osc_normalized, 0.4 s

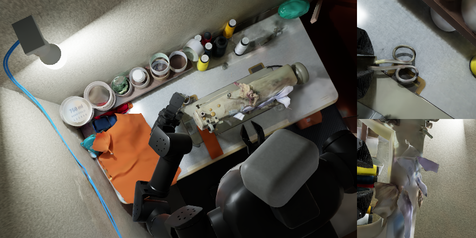R 188 -126 108, 91 5 41, 0 -99 11, 33. L 383 112 38, 25 -35 -90, -82 -57 0, 22. Camera 248 165 1269, 8 -4 -100, -44 -90 0

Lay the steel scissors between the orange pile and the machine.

[0.000, 0.000, 0.000, 0.000, 0.000, 0.000, 0.29, -0.099, 0.155, -0.031, 0.006, -0.012, 0.426, 1.00]
